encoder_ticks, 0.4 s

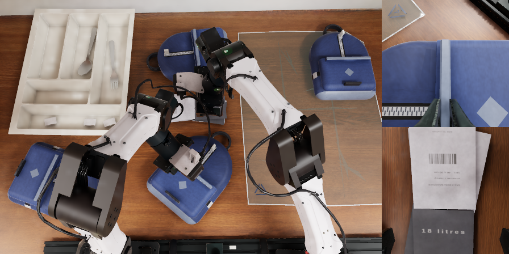R joints 31 144 131 -68 -17 -63, 427 62 67, -3 34 -94, 100 8 0, 91. L joints -17 104 64 -66 40 116, 213 74 86, -41 -56 -72, -81 59 0, 9. Camera 59 55 896, 32 3 -95, 5 -100 -2
2396,3685,3543,1273,1852,1327,91,1855,3236,2778,1296,2501,3369,9

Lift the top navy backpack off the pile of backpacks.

2396,3685,3543,1273,1853,1327,92,1857,3236,2779,1293,2500,3370,36
